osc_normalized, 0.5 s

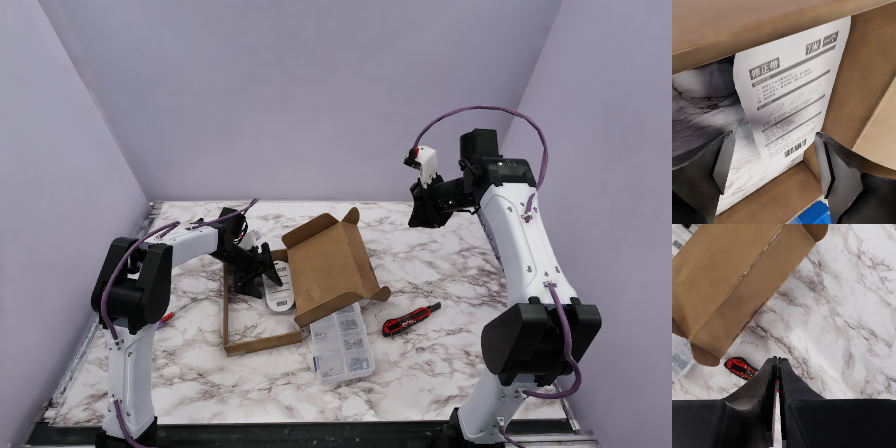R 394 -236 299, 47 58 -67, 79 -62 2, 0. L 403 117 32, 9 -55 -83, 18 -81 56, 64. Camera -126 -44 816, 70 -3 -71, -2 -100 2

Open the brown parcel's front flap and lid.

[0.001, -0.067, 0.010, 0.003, -0.003, 0.003, 1.00, 0.000, 0.000, 0.000, 0.000, 0.000, 0.000, -0.58]
